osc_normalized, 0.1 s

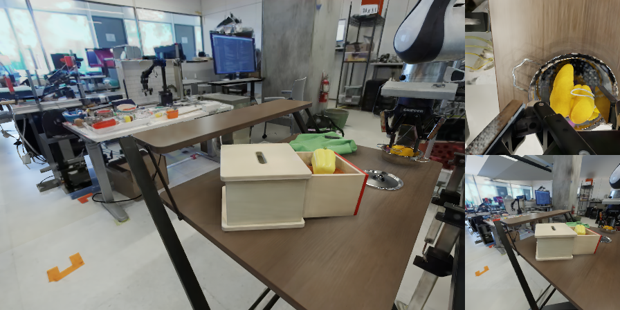R 476 -189 46, -1 1 -100, 100 3 -1, 53. Camera 365 560 283, 68 -62 -39, -68 -73 -3

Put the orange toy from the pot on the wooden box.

[-0.004, 0.002, -0.020, 0.000, 0.000, 0.000, -0.17]
